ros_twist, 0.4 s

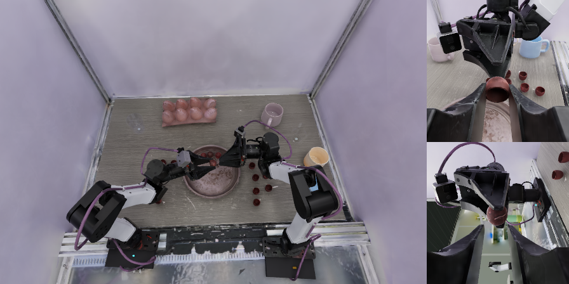R 276 -33 217, -6 100 0, 0 0 -100, 32. L 258 11 219, 30 -94 16, -95 -30 0, 29. Camera -105 -13 1002, 50 2 -86, 5 -100 0

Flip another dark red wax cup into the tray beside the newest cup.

right_twist: {linear: {x: 0.002, y: 0.001, z: 0.000}, angular: {x: 0.00, y: 0.00, z: 0.00}}
right_gripper: {position: 0.032}
left_twist: {linear: {x: 0.002, y: -0.001, z: 0.002}, angular: {x: 0.00, y: -0.01, z: 0.00}}
left_gripper: {position: 0.023}
